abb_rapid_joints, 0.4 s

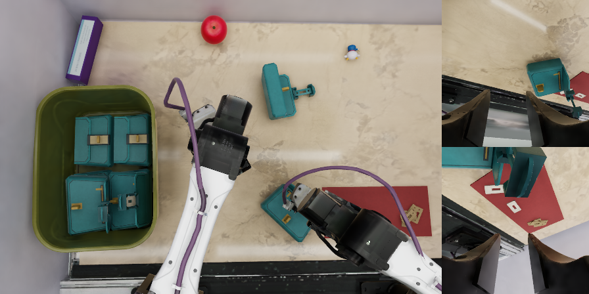R joints 50 104 89 -80 13 -11, 215 -121 151, 11 -22 -97, 87 -46 20, 37. L joints -19 114 112 -87 2 -48, 327 158 181, 0 -3 -100, 48 -88 3, 40. Camera 307 199 870, 12 -4 -99, -1 -100 4
T_ROB_R: MoveAbsJ [49.8,103.9,89.2,-80.5,13.5,-10.6], vmax, fine, tool0;
T_ROB_R: g_MoveTo 37.2;
T_ROB_L: MoveAbsJ [-19.3,114.2,112.2,-86.7,1.8,-48.0], vmax, fine, tool0;
T_ROB_L: g_MoveTo 40.2;

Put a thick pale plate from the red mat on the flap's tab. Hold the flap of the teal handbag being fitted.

T_ROB_R: MoveAbsJ [46.7,101.5,86.1,-78.3,11.3,-1.1], vmax, fine, tool0;
T_ROB_R: g_MoveTo 36.4;
T_ROB_L: MoveAbsJ [-25.8,119.6,116.1,-85.9,3.0,-62.9], vmax, fine, tool0;
T_ROB_L: g_MoveTo 40.4;
